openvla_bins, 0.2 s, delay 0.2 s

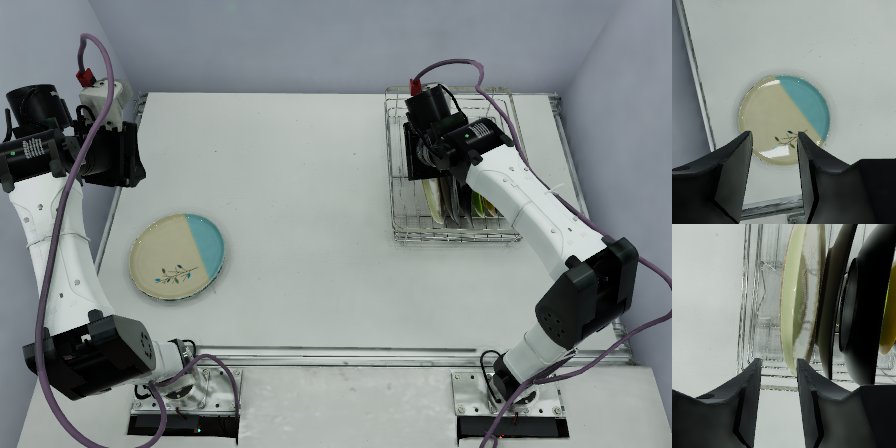R 167 -109 897, -1 -18 98, 99 -12 -1, 28. L -353 -95 804, 14 -25 96, 98 17 -10, 36. Camera 962, 0 -49 -87

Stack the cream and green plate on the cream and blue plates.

127 128 128 128 128 128 82 128 128 128 128 128 128 104
